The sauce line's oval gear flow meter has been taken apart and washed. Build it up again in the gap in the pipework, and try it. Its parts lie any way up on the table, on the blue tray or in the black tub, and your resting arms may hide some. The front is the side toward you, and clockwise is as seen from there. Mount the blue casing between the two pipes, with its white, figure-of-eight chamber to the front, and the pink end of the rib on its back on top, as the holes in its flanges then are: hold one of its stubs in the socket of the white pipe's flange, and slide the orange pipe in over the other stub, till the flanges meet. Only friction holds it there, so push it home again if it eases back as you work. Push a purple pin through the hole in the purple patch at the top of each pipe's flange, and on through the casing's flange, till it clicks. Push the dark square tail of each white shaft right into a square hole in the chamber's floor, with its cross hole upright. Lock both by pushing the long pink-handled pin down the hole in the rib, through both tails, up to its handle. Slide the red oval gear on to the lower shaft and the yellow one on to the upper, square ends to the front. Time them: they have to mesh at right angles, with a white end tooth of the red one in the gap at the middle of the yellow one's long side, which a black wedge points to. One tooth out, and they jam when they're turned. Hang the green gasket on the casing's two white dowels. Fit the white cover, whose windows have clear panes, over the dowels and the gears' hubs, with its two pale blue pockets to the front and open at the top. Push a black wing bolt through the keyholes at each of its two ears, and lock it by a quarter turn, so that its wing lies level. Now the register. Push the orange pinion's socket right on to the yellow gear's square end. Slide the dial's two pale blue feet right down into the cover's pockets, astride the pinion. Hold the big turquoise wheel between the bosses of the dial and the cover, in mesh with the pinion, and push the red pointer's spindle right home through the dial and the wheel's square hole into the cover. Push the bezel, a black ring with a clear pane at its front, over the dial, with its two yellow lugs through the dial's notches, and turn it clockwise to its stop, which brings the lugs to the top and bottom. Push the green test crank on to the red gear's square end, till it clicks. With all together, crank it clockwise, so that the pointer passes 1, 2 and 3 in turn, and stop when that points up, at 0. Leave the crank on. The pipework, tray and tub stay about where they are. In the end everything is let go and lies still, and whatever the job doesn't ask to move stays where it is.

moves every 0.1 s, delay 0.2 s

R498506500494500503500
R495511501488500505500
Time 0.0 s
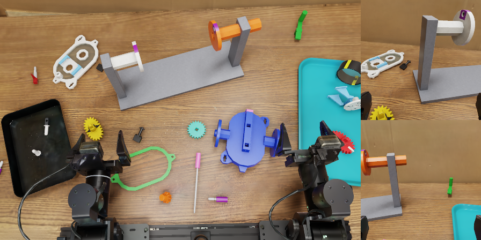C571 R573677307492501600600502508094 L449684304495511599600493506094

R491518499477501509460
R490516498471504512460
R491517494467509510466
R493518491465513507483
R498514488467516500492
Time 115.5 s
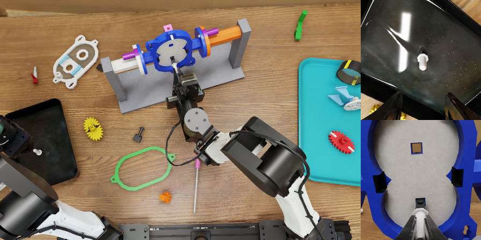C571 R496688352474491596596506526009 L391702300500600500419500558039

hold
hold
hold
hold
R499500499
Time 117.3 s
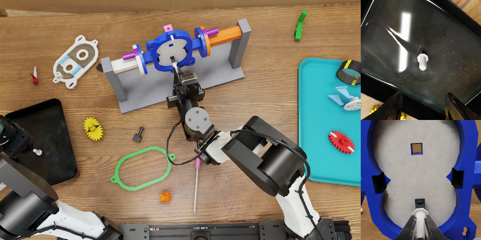C571 R496688352472491596596505528009 L391702300500600500419500558039

R499502499
R499502499
R499502499
R499502498
R499502498
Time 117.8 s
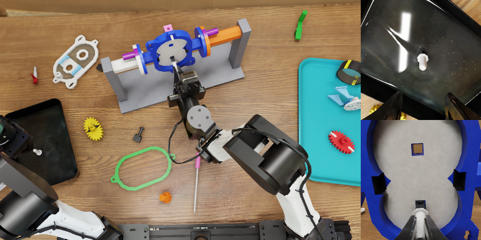C571 R496688353470491595595505530009 L391702300500600500419500558039

R499502499
R500502499
R500501501499501500492
R500500503498501499492
R500499507497501499492
R499497510497501499492
R498496510
R498496510
R498497510
R498497511
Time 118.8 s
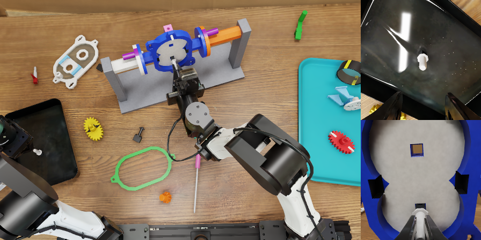C571 R495688355470493595595505530009 L391702300500600500419500558039

R499497511
R500496510500502500492
R500496508
R500497507
R501497506
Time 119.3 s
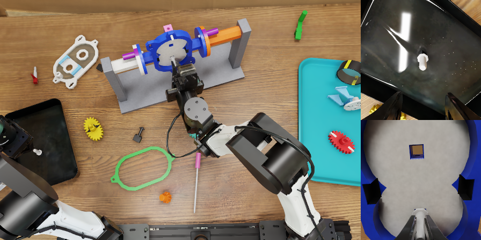C571 R494688357470495595595505531009 L391702300500600500419500558039

R501497506
R501497506
R501497505
R501497505
R500497504
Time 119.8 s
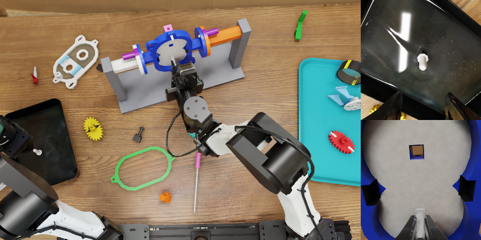C571 R494688357470495595595505530009 L391702300500600500419500558039

R500497504
R500497504
R500497504
R500497504
R500497504
R500497504
R500497504
R499498501500500501523 L500501500500504500500
R497499497500499500523 L500502500500507500500
R498499497500499500516 L499505500500515500500
R499499497 L499508500500522500500
R501500495 L501511498499527500500
R502500491 L503514496498530499500
R505501483 L504516494497531499500
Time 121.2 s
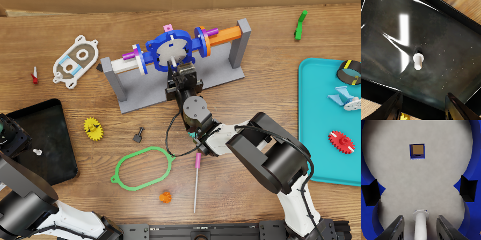C571 R494688358470495595595505530031 L391702301499600501425498566039

R509501475 L503516495497532499500
R510498465 L504520494497529498500
R509490462 L504522494497524498500
R509483466503502503500 L504521493497519498500
R509481475503502503500 L504523493497513498500
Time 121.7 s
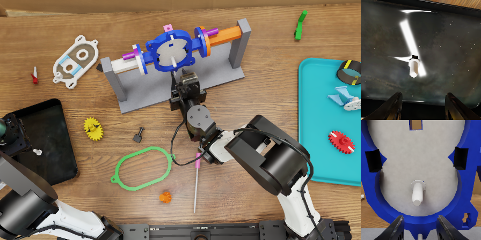C571 R496694351468499595595503532031 L390705302498600502454497589039

R509483481503503503500 L504523494497509498500
R508484485503502503500 L505524493497505498500
R506484486503502503500 L504521493497504498500
R505484487503502503500 L504518493497503498500
R505483488503502503500 L504516493497503498500
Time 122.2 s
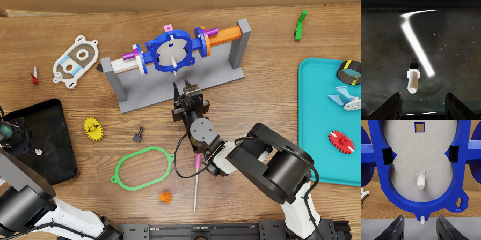C571 R498693344469499595595503531031 L390712302498600502465497594039

R505483490503501503500 L504516493497502498500
R505483491503501503500 L504516493497502498500
R504483492503501503500 L504517493497502498500
R504483492503501502500 L505515492497502498500
R503483492503501503500 L504512492497501498500
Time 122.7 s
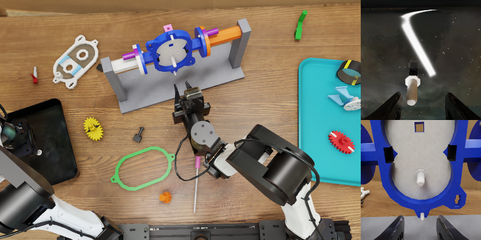C571 R499693342469498595595503531031 L390716302498600502467497594039

R503483492503501503500 L504509493
R502487495502501502500 L503508493
R502494497 L503507493
R502499499 L503507493
L503506494
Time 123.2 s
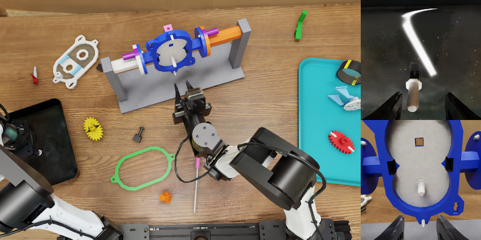C571 R499689341470495595595505530031 L390717301499600502467498594039

L501504496
L500502497
L499501498
hold
hold
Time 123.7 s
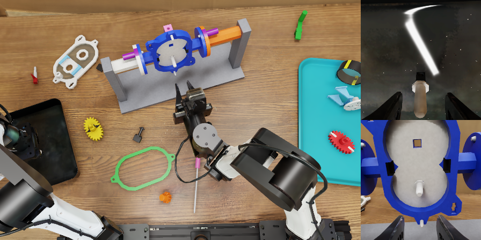C571 R500689341470495595595505530031 L391719300500600500468500595039

hold
R498499501498500497500 L499499500500500501460
R496497502495500495500 L500499500500500500460
R495490503491500492514 L500499500500500500486
R495481504488500491514 L500497500501500500491
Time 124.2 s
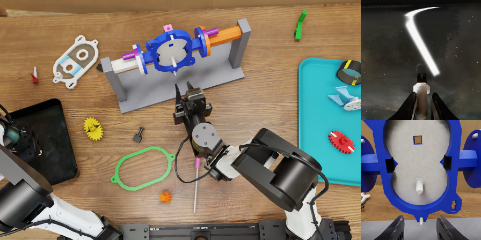C571 R499690341470499595595503530031 L391719300500600500468500595012

R500469504488501492506 L501493500501500500491
R503461503488502494500 L501490499500500500491
R508463504486503495500 L502478502501501500491
R510466507485503497500 L503467504501502501491
R514468509483504499500 L509454518504510505491
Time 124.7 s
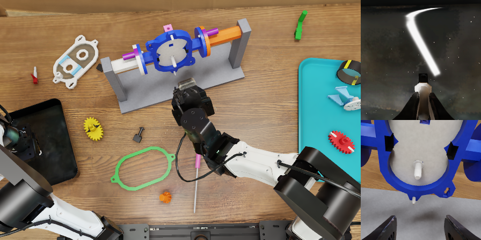C571 R501690339474527593594486531044 L391719299500600499468501595009

R518469511481506501500 L516445530508518508491
R524465505479507502500 L535445540509530511491
R527463499479508504500 L549449544509538511491
R533458488479510505500 L561454539508543511491
R537457480479511505500 L564456533508544511491
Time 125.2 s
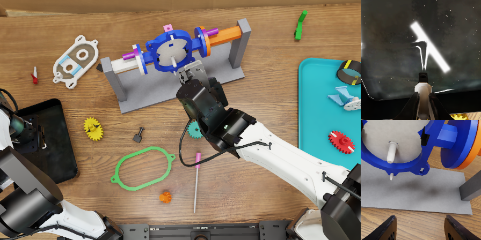C571 R512682337489563577592478531044 L402707304499600498487502599009

R541456471480512505500 L567458524509545511491
R542457466480513505500 L569461515508546510491
R542459461481514505500 L569467506507545510491
R539461459483514505500 L568472501507545511491
R529470467488512506500 L561487500510543513491
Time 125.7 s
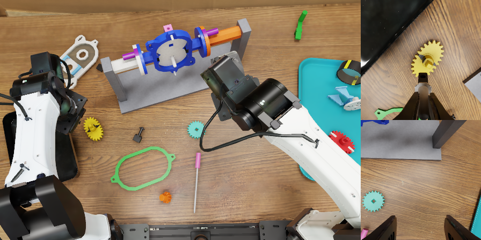C571 R533668321506586550595479525044 L430694316489599512547495588009

R519477476492510506500 L554500500514542515491
R509487489495507505500 L546513499518539518491
R502493498498505505500 L542520496519538520491
R499497503499504504500 L539522489521536520491
R499498503499504503500 L537522484522535521491
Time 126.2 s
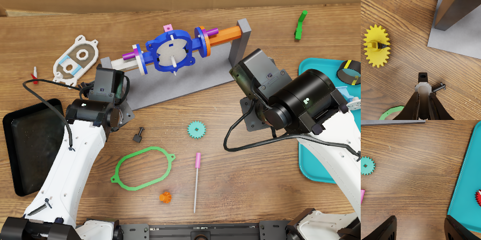C571 R545658308510593535597483518044 L456695318486592538589495546009

R500497503500504503500 L534517480523532520491
R500497503500504503500 L531513479524530519491
R500499503499503502500 L527494496525521517491
L525478513526513514491
R499502502 L526459534528503510491
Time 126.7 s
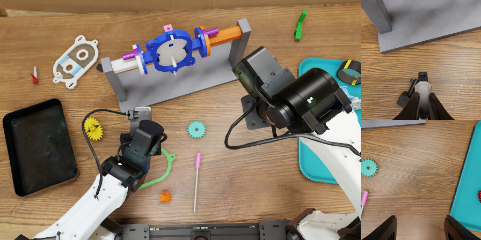C571 R545657308508593536598486516044 L473706313494570571600507502009

R499503501 L526455542527497509491
R500502501 L528449546527492506491
L534436551531489502491
L535437545532485498491
L533445538531482497491
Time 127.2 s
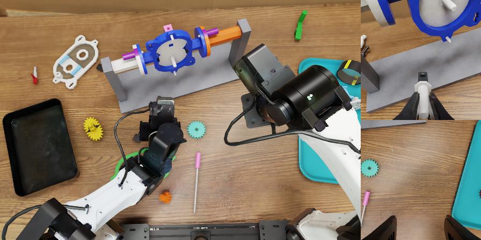C571 R545657309508594534598487514044 L485693328492536593599514503009

L523461531524482497491
L515473527517483497491
L506482521510488499491
L504485517505494500491
L503487510503498500491
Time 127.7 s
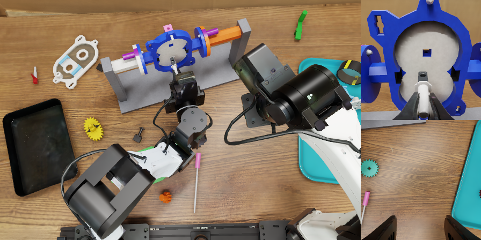C571 R545657309508594534598487514044 L496677344473501596596501527009

L505486507503500498491
L505488506503500498491
L506488506503501498491
L506488505503501498491
L506488505503501497491
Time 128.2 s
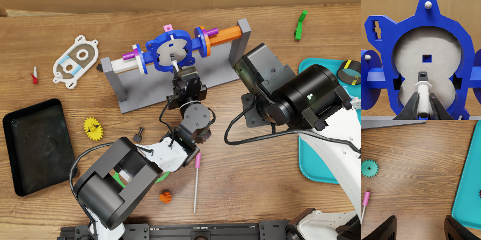C571 R545657309508594534598487514044 L496677346469499595595502531009

L505490504502501498491
L504494502
L502497501
L501499500
L501499500
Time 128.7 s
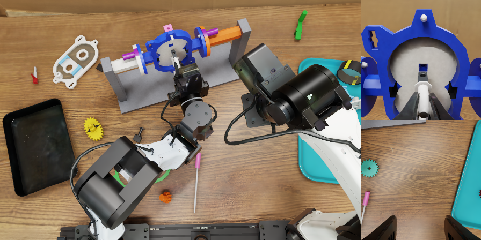C571 R545657309508594534598487514044 L497674347469497595595500531009

L501498500
L501498500
L501498500
L501498500
L501498500
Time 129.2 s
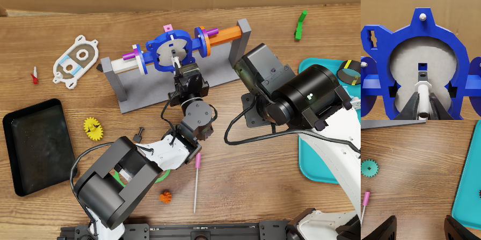C571 R545657309508594534598487514044 L497674348469498595595501531009

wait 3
L500498501
L500498503500501498491
L499497505499501498491
L497496507498501497491
L496493506500500496491
L497489505502500494491
L497490504501500495491
L497492502501501496491
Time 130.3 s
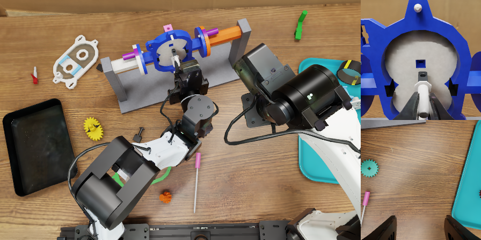C571 R545657309508594534598487514044 L497676350469502595595503530009

L497491501502500496491
L498492500502500497491
L498493500
L498493500
L498494500
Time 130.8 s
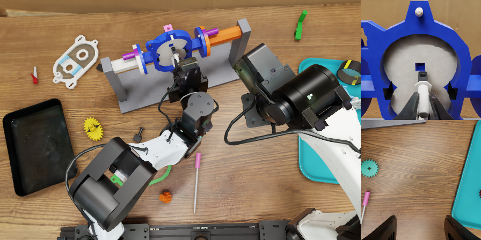C571 R545657309508594534598487514044 L497675350470503595595501530009

L498496500
L499499500
L500500500
hold
hold
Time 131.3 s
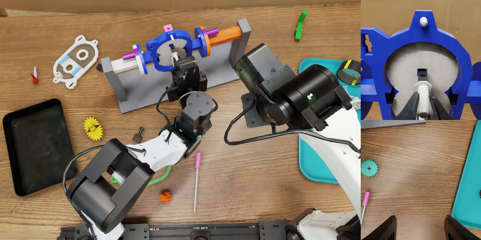C571 R545657309508594534598487514044 L496674350470503595595499530009

L500500501
L499499502501501501491
L499499503
L499500503
L499502504499502502491
L498502505499502502491
L498502505
L499502505499502502491
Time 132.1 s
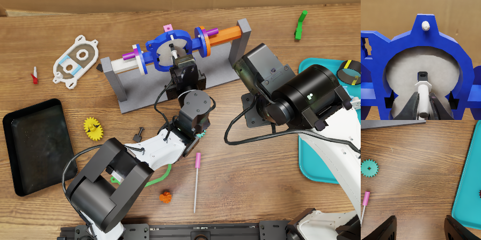C571 R545657309508594534598487514044 L495673351471502596596497529009

L499502505
L499502505
L499502505
L499502505
L499502505
L499502505
L499502505
L499502505
L499502505
L499502505
L499502505
L499502504
L499502505
L502502501
L504502498499500501491
L504502496
L505503497
L505503497
L504503497
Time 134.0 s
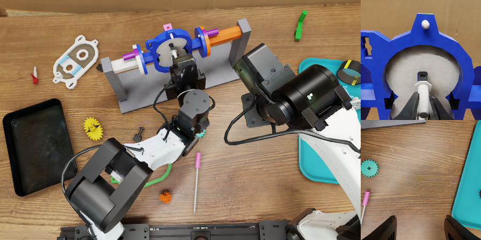C571 R545657309508594534598487514044 L495673352471502596596498529009

L504503497
L502503499
L498503501
L498503503500501501491
L499503504
L499503505
L499503506499503501491
L499503506
L499503506
L499503506
L499502505
L499503506
L499503506
L499503506
L499502506
L499503506
L499503506
L499503506
L499503506
L499503506
L501503502500501501491
L503503499
L504504497499500501491
L504504497
L503504498
L501504499
L501504499
L500504500
L498504501
L497504503499501501491
L498504505
L499504505
L499504506
L499504506
L499504506
L499504506
L499504506
L499504505
L499504505
L499504505
L499504505
L499504505
L499504505
L499504505
L499504505
L499504505
L500504503
L502504500
L503504498499500500491
L505504495
L505504495
L504504495
L503503496
L502503496
L502503496
L503503496
L502503496
L501502496
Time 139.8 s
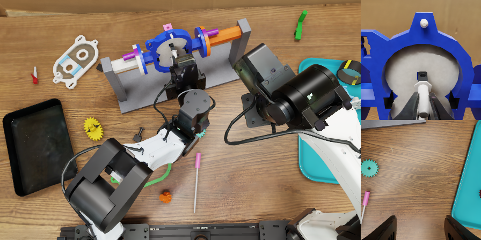C571 R545657309508594534598487514044 L495673352471503596596499529009

L501502497
L500502497
L499502498
L499502498
L499502499
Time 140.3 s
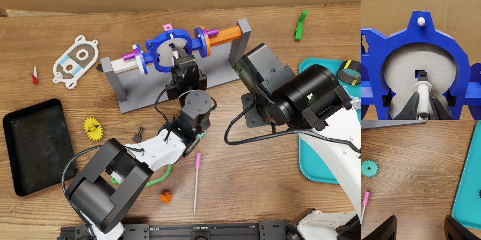C571 R545657309508594534598487514044 L496673351472503596596498528009

L499502499
L499502500
L499502500
L500502500
L500502500
L500502500
L500502500
L499503499500499501491
L498504499
L498505499
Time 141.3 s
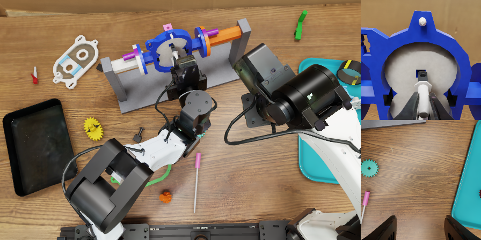C571 R545657309508594534598487514044 L496673351471503596596498529009

L499507500
L498506502
L496505503
L496504505498501502491
L495504507
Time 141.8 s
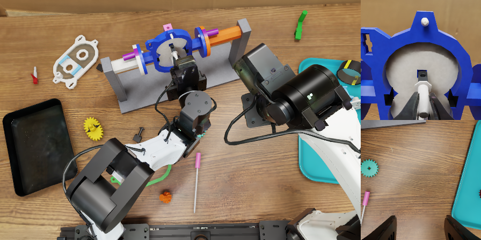C571 R545657309508594534598487514044 L496673351470502596595497530009

L496504507498502501491
L496502508
L496501507
L497500506
L498500505
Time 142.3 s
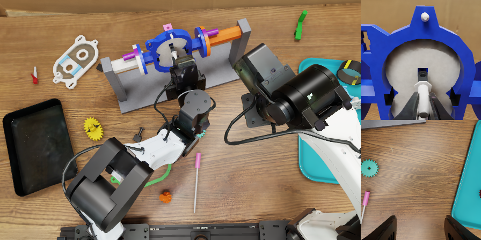C571 R545657309508594534598487514044 L495674352471503596596499529009

L498500505
L498500505
L498500505
L498500504
L498500504
L498500504
L498500504
L498500504
L498500504
L498500504
L501499501
L503499498501500501491
L503498497
L503498497
L504498497
L504498497
